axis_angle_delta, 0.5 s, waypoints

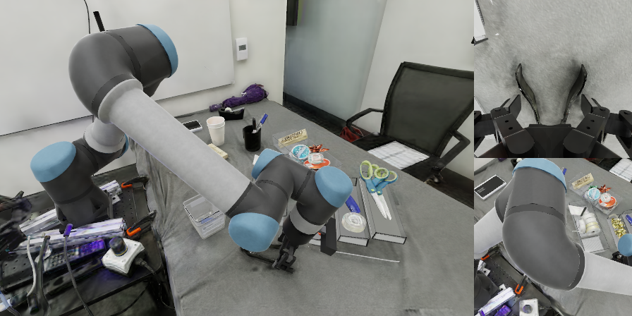R 486 -423 27, -25 24 -94, -69 -72 0, 76. Camera 245 -734 616, 33 75 -57, 89 -44 -7

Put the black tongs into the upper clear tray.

position: -0.1 0.0 -0.1; rotation: 0.41 0.44 0.80 0.4; gripper: 3.6
